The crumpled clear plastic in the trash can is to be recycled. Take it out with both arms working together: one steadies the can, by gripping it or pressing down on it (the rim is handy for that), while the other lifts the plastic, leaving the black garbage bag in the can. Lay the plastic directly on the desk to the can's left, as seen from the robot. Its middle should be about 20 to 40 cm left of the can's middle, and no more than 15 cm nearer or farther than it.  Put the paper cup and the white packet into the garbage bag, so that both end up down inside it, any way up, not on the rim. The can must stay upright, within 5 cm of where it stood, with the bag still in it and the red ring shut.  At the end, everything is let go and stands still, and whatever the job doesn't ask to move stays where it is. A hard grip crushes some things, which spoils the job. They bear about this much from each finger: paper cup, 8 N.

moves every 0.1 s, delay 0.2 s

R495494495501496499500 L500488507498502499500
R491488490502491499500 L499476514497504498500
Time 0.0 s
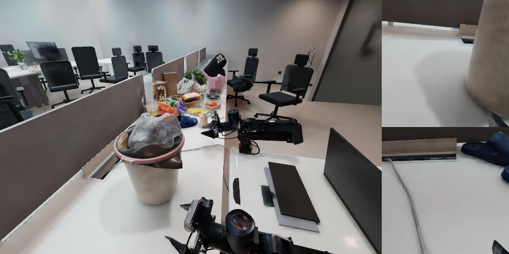C530 R517620454403524509513514598087 L490615318411518542540486590088

R487477487502488501500 L498465517496505499500
R486473485503486503500 L498464516496504499500
R486475485503486502500 L498466516495504498500
R486476485503486501500 L498468516495504497500
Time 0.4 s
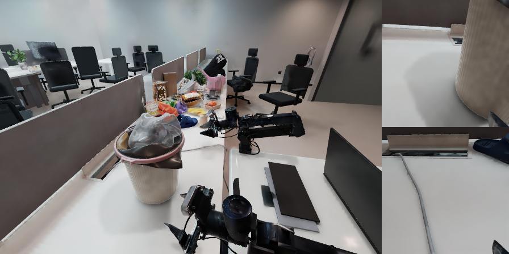C530 R513616451404526498502513599087 L490604324414522547545488588088

R486476485503486501500 L499468517494505497500
R487476484503486502500 L499468517494505497500
R491483489503491502500 L499479511496503498500
R491483489503491501500 L499480511496503498500
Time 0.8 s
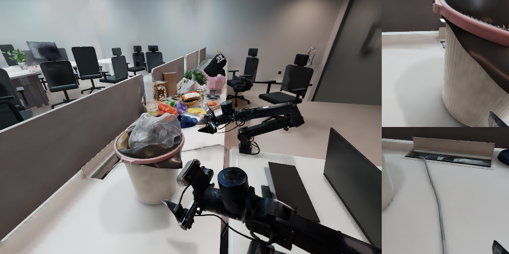C530 R508609446406528483485511598087 L489591331419528552551491585088

R489482488503489500500 L499475514495504497500
R487478484503486501500 L499466517495505498500
R493486488502490500500 L500479510496503498500
R493486488502490500500 L500481510496503498500
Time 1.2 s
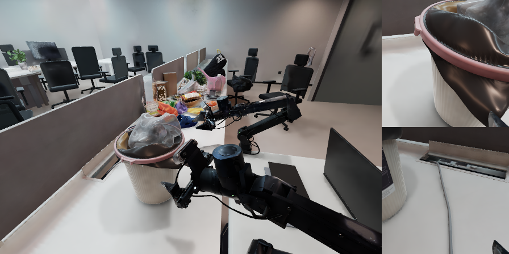C530 R504604443409530473474508596087 L488580337423533555556493583088

R490484486502488499500 L500475514495504497500
R488481484502486499500 L499467518495505498500
R493486488502490500500 L500479511496503498500
R494487487502489500500 L500481511496503498500
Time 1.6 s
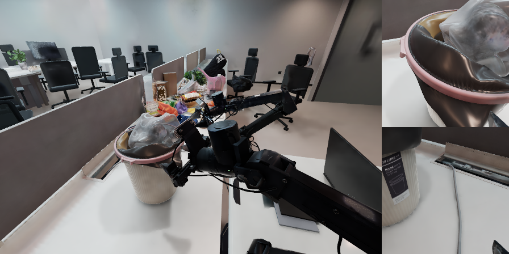C530 R499597439414532460460506592087 L488569343428538557560495580088

R491485485502487499500 L499476514495504497500
R488481483502485500500 L498468518495505498500
R494488488501490500500 L500482510496504498500
R491486484502488499500 L495487515495505497500
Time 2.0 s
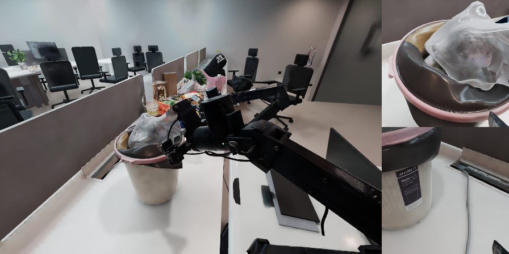C530 R495593435420533451449505586087 L487560348431543559564496577088

R484481478503483498500 L490483524493507496500
R480477474503479499500 L485488528494507497500
R482479473503478498500 L486500524495506497500
R491487481502485499500 L492503514497504498500
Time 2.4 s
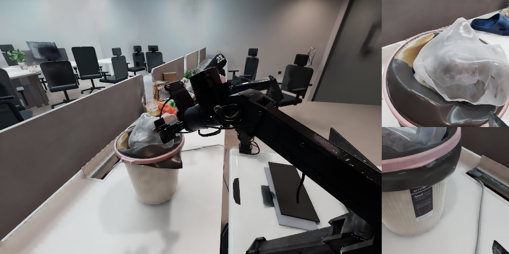C530 R488586429430537438435504576087 L482554356437549560569498573088

R492487481502486499500 L498500505
R488484479502484498500 L500497499
R491486482501486499500 L500498499
R495490485501487498500
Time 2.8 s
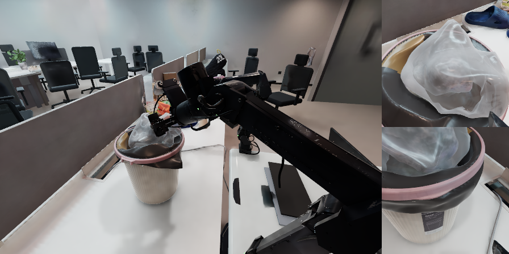C530 R480580422445541427421503561087 L480555360440552561571499570088

R494489485501488498500
R494488485501489499500
R497490487500490499500
R501493491499493499500
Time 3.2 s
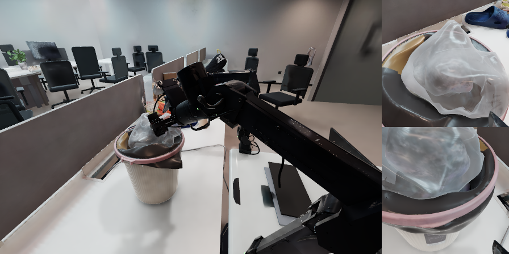C530 R476577418455543422414503552087 L480555360441552561571499570088

R502494492499494499500
R500493492500494499500
R500492491499494500500
R501494492499494499500
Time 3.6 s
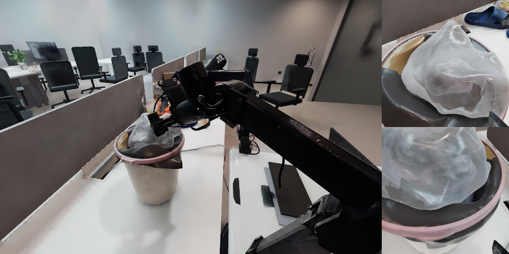C530 R474575416460545420411503546087 L480555360441552561571499570088

R500493492499494499500
R501493492499494499500
R503495493499496500500
R505496495498497500500
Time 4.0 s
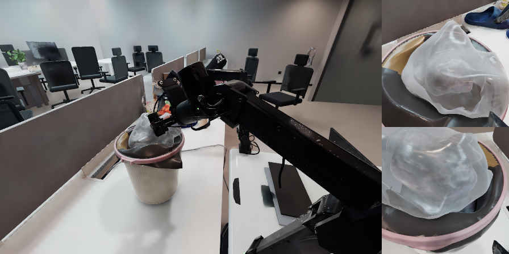C530 R472574414464546418409504542087 L480555360441552561571499570088

R504496497
R504496497
R504497497
R504496497
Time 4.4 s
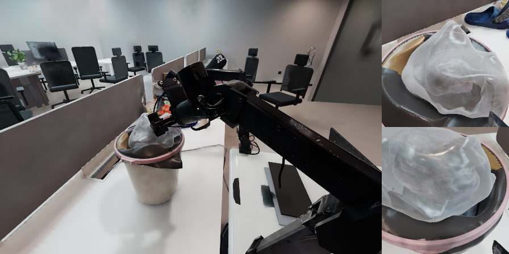C530 R472573414465546418409504541087 L480555360441552561571499570088

R503497498
R502498499
R501498499
hold
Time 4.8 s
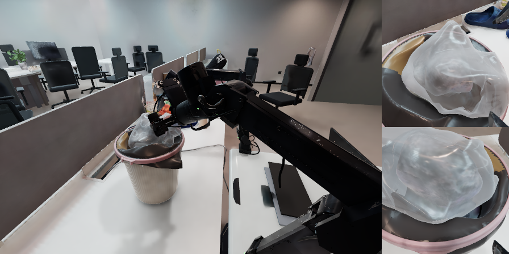C530 R473573413467545417408505539087 L480555360441552561571499570088

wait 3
R499505495 L499500502
R497510490 L498502503
R494515486 L493506507
R492518486 L488510512
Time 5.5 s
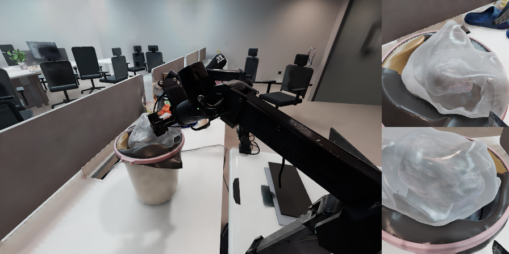C530 R473574411468544416408505538087 L480555360441552561571499570088

R491519489 L483516518
R492518492 L481517520
R494512497 L486511514
R495509500 L488508512501500502500
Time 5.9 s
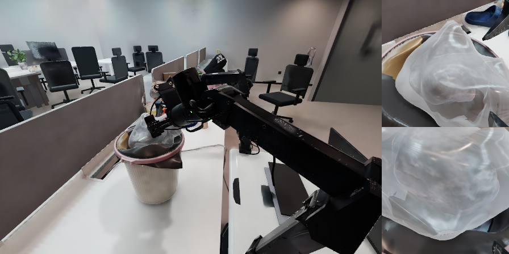C530 R471581405469544416407505537087 L475561365441553561571499570088

R496508501 L488507511
R497508501 L488509512
R497508501 L490508510
R498508502 L494505506
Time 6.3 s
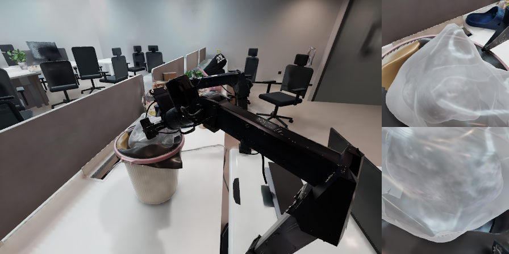C530 R471583405468543416407504537087 L470564369440552561571499570088

R498508502502502499500 L495504505
R498509502502502498500 L495504505
R498510502502502498500 L494505506
R498511502502502498500 L494505506
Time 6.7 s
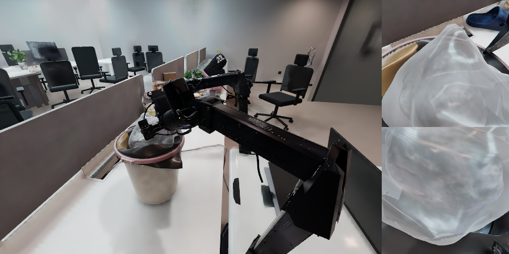C530 R471583404467543416407503537087 L469566371440552561571499570088

R499512502502502497500 L494505505
R499512503502502497500 L495504504501501500500
R499512503502503497500 L497503503501501500460
R499512503502503497500 L499502503501500500460
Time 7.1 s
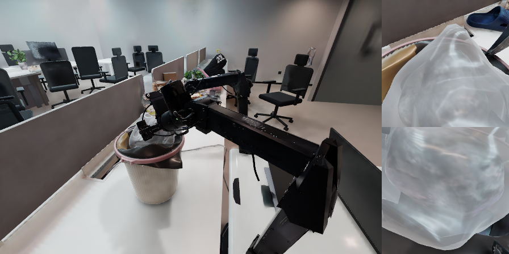C530 R471584404467542415407502537087 L467568373440551562572499570082

R498512503503503496500 L499501502500500500460
R498512503503502496500 L499501501500500500460
R499512503503502496500 L499501501500500500460
R499512503503502497500 L499500501500500500472
